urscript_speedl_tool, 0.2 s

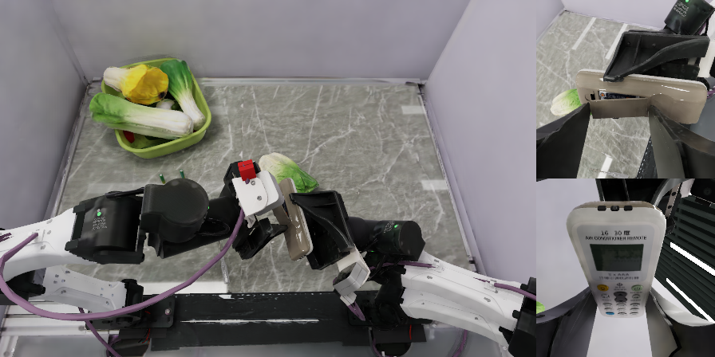R 50 562 270, -85 -50 -17, 48 -87 11, 49. L 24 537 261, 87 26 42, 40 12 -91, 60. Camera 961, 2 86 51, 100 -3 0

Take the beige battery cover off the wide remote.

speedl(in_tool([0.000, 0.000, 0.000, 0.00, 0.00, 0.00]), a=5) # right
rq_move(237) # right
speedl(in_tool([0.000, 0.002, 0.000, 0.02, 0.00, 0.00]), a=5) # left
rq_move(96) # left
